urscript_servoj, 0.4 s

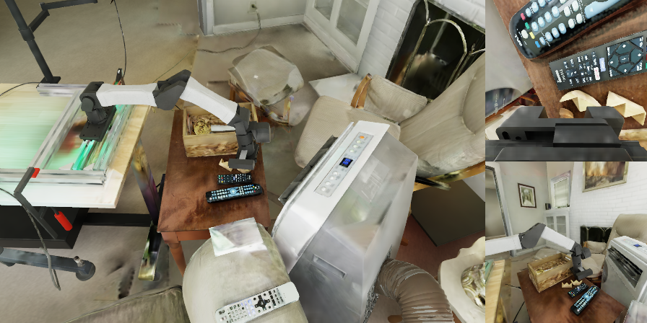R joints -5 175 143 -50 0 96, 562 -5 16, 14 -1 -99, -97 19 -14, 21. Camera 543 -869 943, -1 67 -74, 100 2 0
servoj([-0.0874, 3.0559, 2.4902, -0.8647, -0.0024, 1.6760])
rq_move(183)

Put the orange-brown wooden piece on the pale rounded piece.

servoj([-0.1463, 2.9203, 2.4754, -1.0708, -0.0136, 1.6480])
rq_move(196)
